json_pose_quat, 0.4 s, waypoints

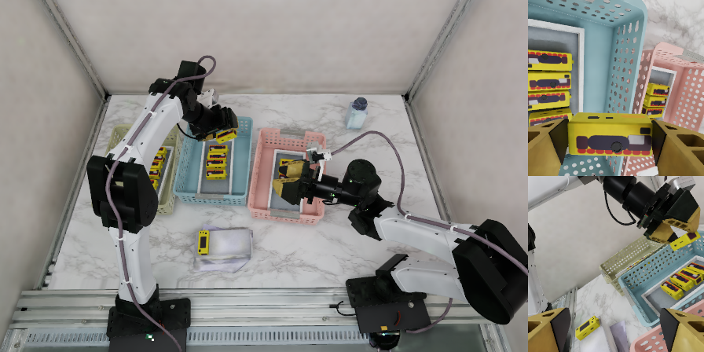R 250 -45 220, 39 92 -3, 79 -35 -50, 71. L 447 85 162, 22 -46 -86, -3 -88 47, 60. Camera -118 41 856, 50 -7 -86, -11 -99 1
{"right": {"position": [0.250, -0.045, 0.220], "rotation": [0.522, -0.680, -0.228, -0.462], "gripper": 0.071}, "left": {"position": [0.447, 0.085, 0.162], "rotation": [0.240, 0.964, 0.014, 0.109], "gripper": 0.060}}

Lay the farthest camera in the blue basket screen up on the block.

{"right": {"position": [0.261, -0.038, 0.244], "rotation": [0.515, -0.647, -0.216, -0.520], "gripper": 0.070}, "left": {"position": [0.315, 0.024, 0.236], "rotation": [0.518, 0.842, 0.098, -0.111], "gripper": 0.049}}
